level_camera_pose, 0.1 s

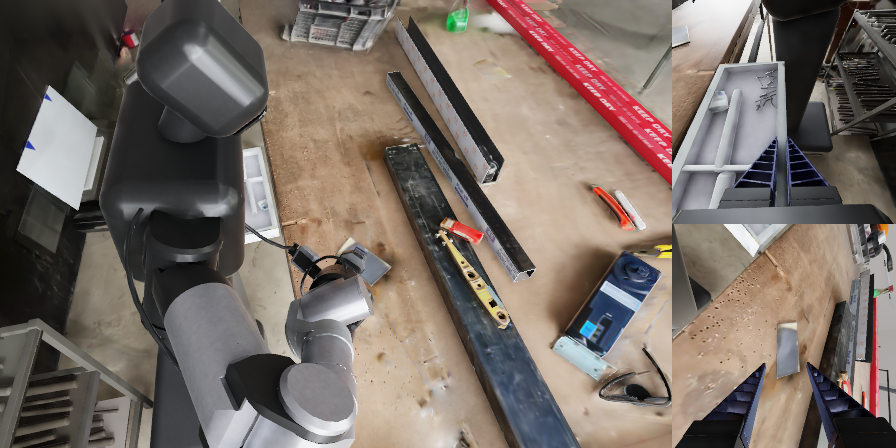R 25 787 498, 6 68 73, 54 -64 55, 60. L -325 867 799, 20 60 -78, -97 1 -24, 14. Camera 871, 0 79 62, 100 0 0
R506697375506568573554436555060 L419717450520560422403501476014

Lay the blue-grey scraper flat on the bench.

L418714450519560423403500476000
